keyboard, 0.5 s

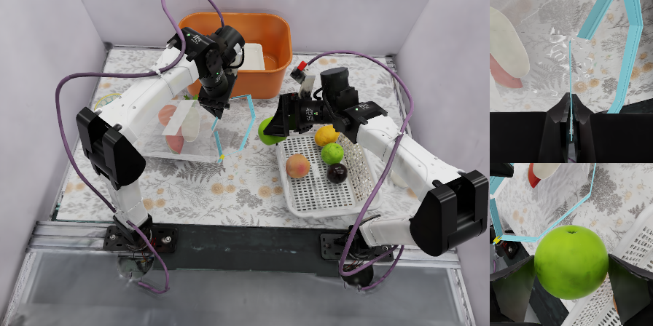R 96 655 448, -77 53 35, 63 54 56, 78. L -55 639 479, 14 95 29, 94 -4 -33, 1. Camera 853, 2 89 46, 100 -2 0

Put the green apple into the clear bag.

R> a7 r4 s5 i2 q1 j2 x40 L> x1
